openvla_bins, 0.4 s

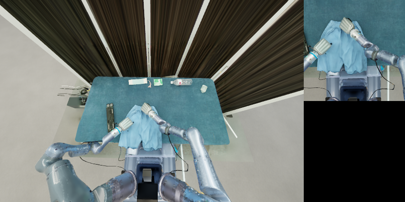R -47 89 876, 1 33 94, -83 -52 19, 0, tips -13 99 106, -30 105 132, -33 76 90, -45 76 72, -61 78 61. L -208 224 825, 1 35 94, 79 -58 21, 0, tips -7 97 105, 9 107 133, 18 76 89, 32 78 74, 50 79 67. Camera 858, 0 -36 -93

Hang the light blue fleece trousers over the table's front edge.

116 137 125 128 128 128 0 128 128 128 128 128 128 128 128 128 128 128 128 128 128 128 116 136 125 128 128 128 0 128 128 128 128 128 128 128 128 128 128 128 128 128 128 128
